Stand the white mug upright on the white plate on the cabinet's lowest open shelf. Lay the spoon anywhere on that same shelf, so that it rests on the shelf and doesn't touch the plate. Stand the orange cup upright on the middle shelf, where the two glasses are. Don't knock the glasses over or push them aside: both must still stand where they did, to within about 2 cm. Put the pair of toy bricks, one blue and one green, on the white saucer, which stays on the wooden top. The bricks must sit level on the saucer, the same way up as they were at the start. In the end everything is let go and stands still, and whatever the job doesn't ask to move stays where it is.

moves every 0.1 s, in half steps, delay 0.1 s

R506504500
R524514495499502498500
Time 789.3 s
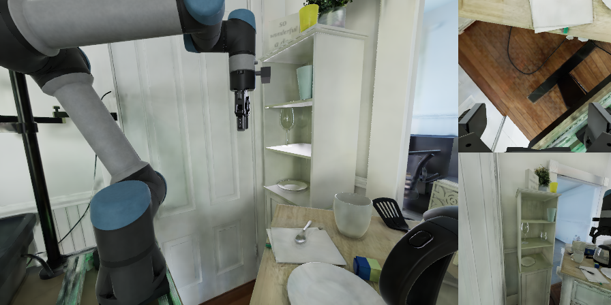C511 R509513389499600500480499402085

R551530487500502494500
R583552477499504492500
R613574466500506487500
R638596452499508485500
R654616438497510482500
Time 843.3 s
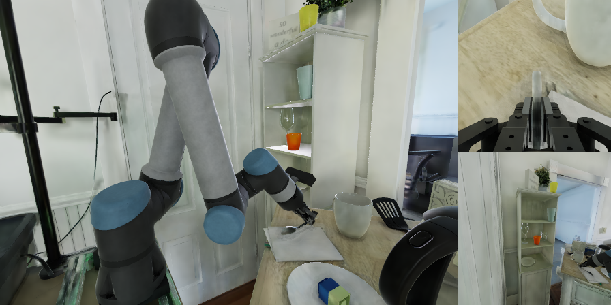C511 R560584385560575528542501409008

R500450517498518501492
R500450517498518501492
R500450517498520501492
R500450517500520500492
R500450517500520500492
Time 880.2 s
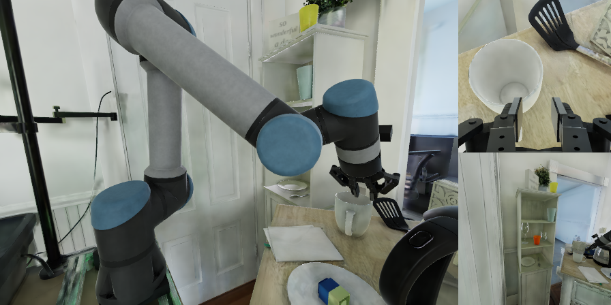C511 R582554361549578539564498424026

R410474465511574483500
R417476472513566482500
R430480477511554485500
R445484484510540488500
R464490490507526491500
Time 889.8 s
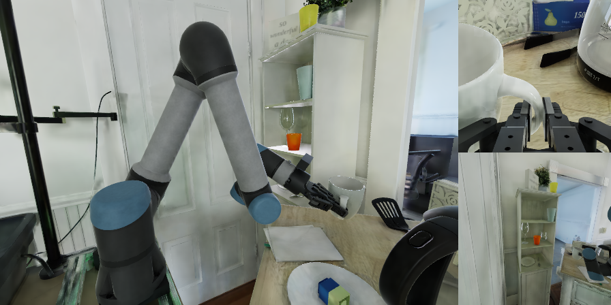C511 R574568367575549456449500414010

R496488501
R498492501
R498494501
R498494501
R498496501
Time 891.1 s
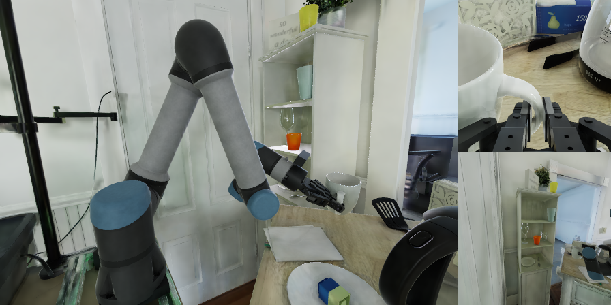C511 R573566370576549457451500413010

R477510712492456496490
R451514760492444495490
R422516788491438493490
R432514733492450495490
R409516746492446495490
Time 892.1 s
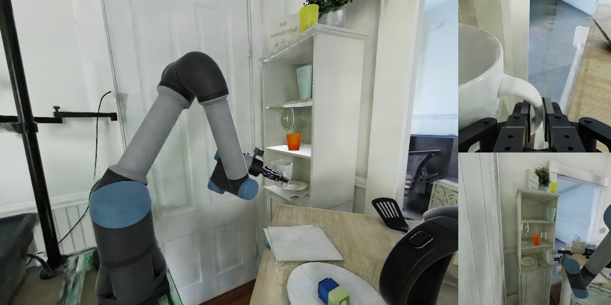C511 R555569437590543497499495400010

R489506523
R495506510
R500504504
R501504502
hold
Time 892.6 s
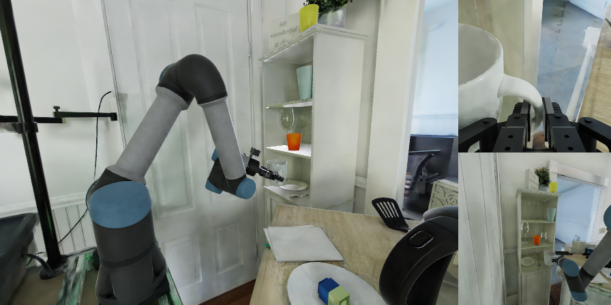C511 R553569441591542499502494400010

hold
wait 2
R507502506
R524510529
R549520563498498501490
R576534600499496503490
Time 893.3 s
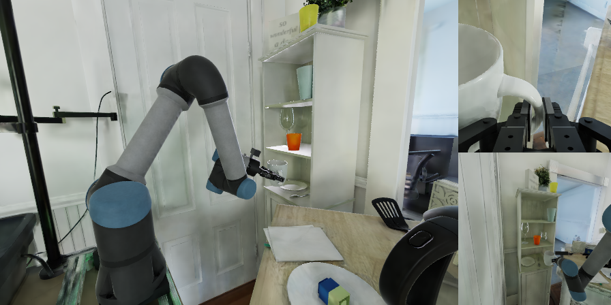C511 R554570442591542499502494400010

R598548636497494503490
R615558664494494502490
R620566681494492502490
R618572689494492502490
R608572684494492502490
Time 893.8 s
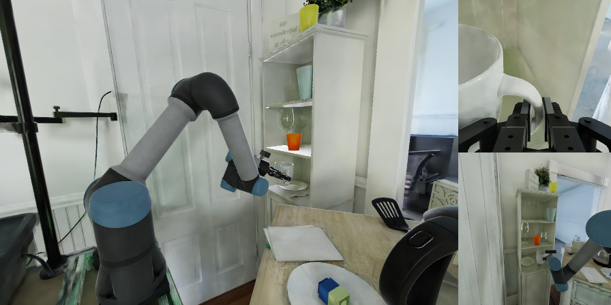C511 R569577462590543501505492400010

R593568668494494502490
R574558641494494502490
R553544606494496502490
R532528569
R517518540
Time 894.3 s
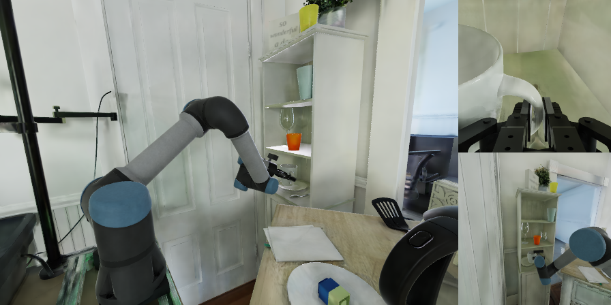C511 R583586486590544503508489401010

R508510521
R504506509
R500502506
R499502503
hold
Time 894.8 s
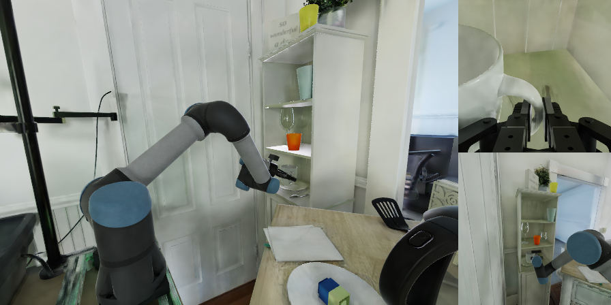C511 R584588489590544503509489401010

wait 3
R507504506501500497490
R511508513
R516510520502502495490
R517510523502502495490
R519510523502504495490
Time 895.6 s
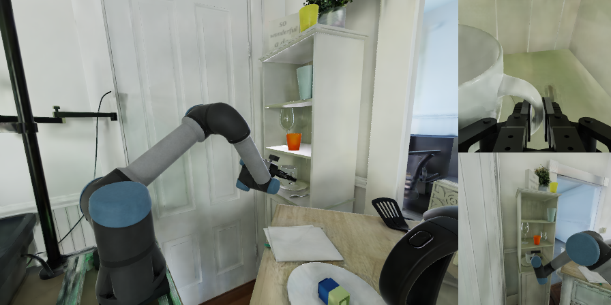C511 R585589491590543503508489401010

R519510521500504496490
R516510520
R515510518500502496490
R513510517
R512510515
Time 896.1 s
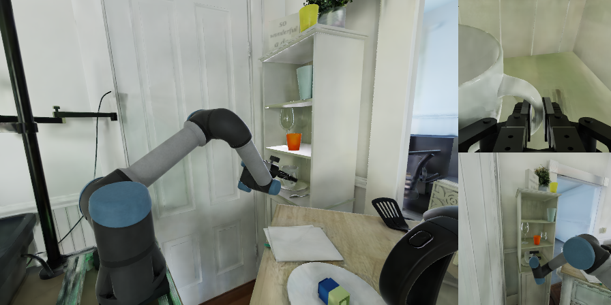C511 R588590494591541501507489401010

R511508511
R510508509501502497490
R509508507
R509508507
R508508505
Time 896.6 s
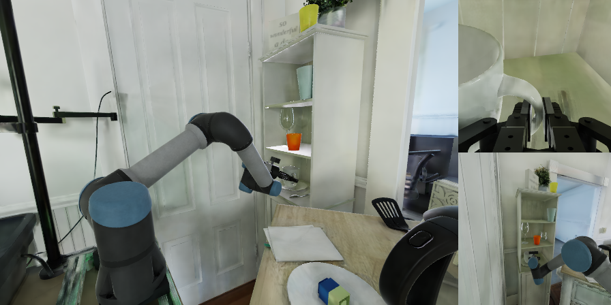C511 R589592496592540501506489401010

R507506506
R506506504
R506506504
R506506504
R505506502
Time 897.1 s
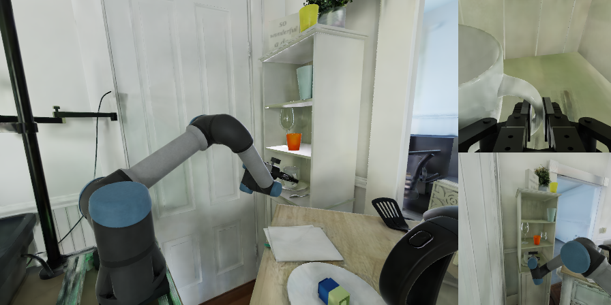C511 R590593497592540501506489401010

R505506502
R505506502
R505506502
R507506502
R508506504
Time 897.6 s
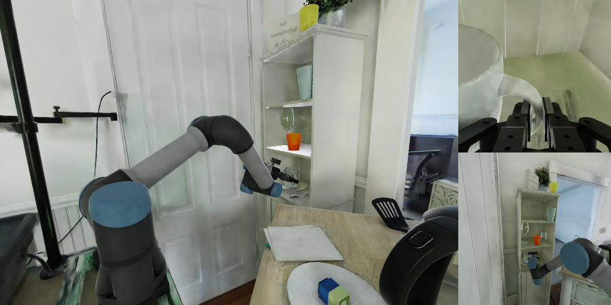C511 R591594497592540501506489401010

R508506504
R507504502
R504502500
R504502499
hold
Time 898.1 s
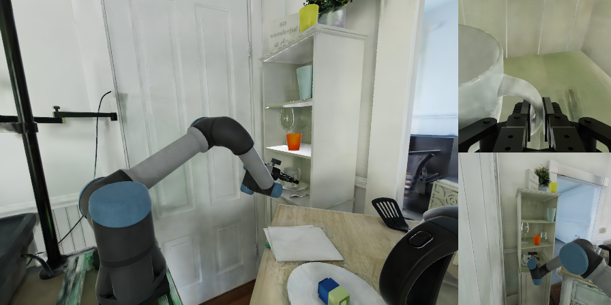C511 R591595498592540501506489401010

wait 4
R500498500501500497516
R500498500501500497516
R500498500499500498516
R500498500499500498516
R487496500500500500508
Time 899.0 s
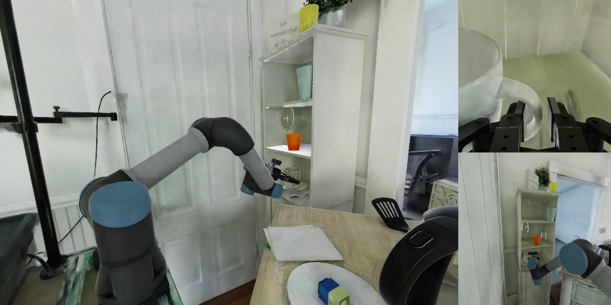C511 R592594497592539501505489401022

R477492500
R466490500
R468488501
R465482503
R462480501
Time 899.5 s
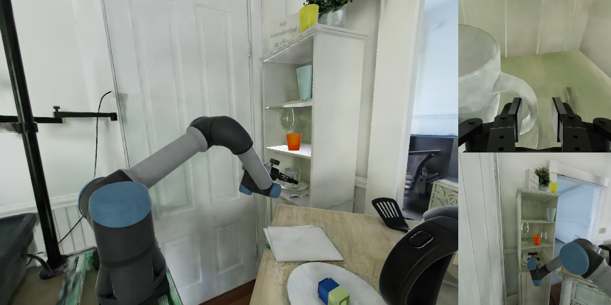C511 R589594497592539501505489401026

R458476503
R465478503
R462478501
R460478502
R458476501
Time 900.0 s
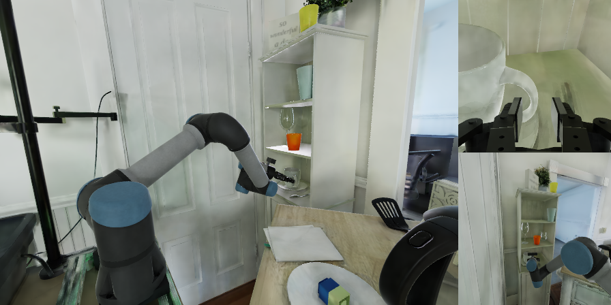C511 R584592497592539501505489401026

R464478501
R464478501
R464478501
R462478501
R465478503
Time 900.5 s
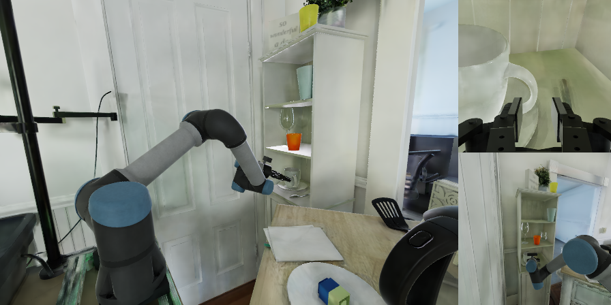C511 R578590497592539501505489401026

R462474501
R460472502
R458470501
R464474501
R464472501
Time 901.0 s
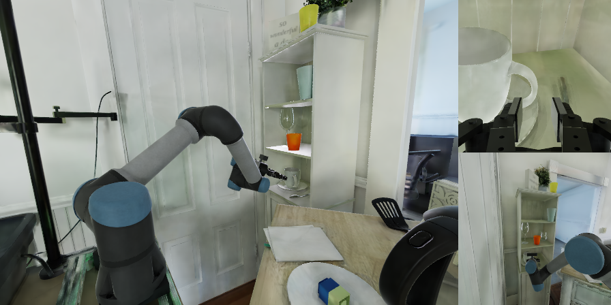C511 R573587497592539501505489401026

R464470501
R464466501
R470472501
R477478502
R485484501
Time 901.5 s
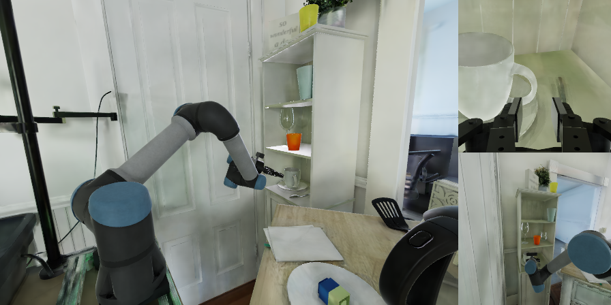C511 R569584497592539501505489401026

R490490502
R494492500
R496494500
R496494500
R498496501
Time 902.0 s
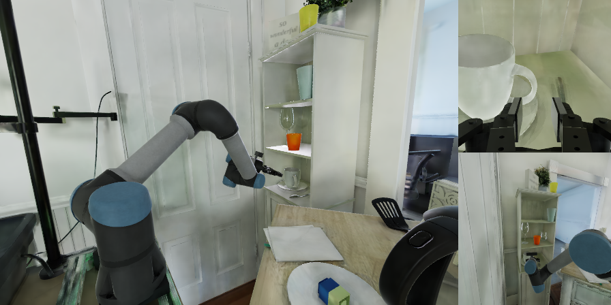C511 R567583497592539501505489401026

hold
hold
hold
hold
hold
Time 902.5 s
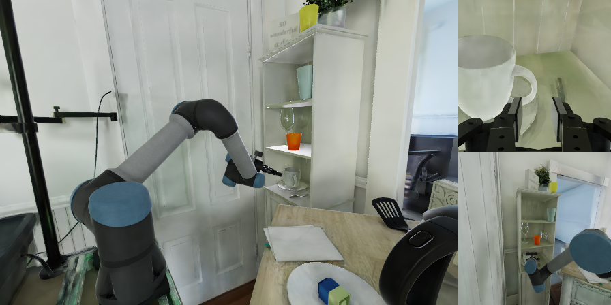C511 R567582497592539501505489401026

hold
hold
hold
hold
hold
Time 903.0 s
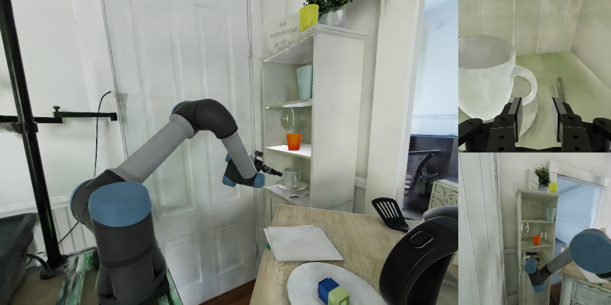C511 R567582497592539501505489401026

hold
hold
hold
hold
hold
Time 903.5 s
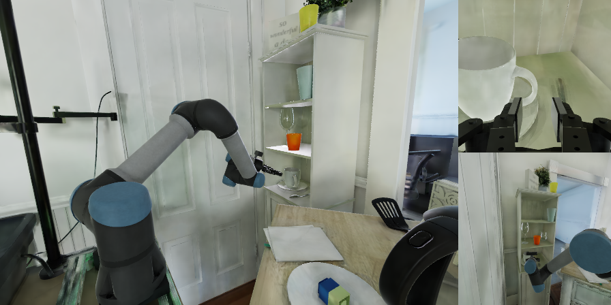C511 R567582498592539501505490401026

done
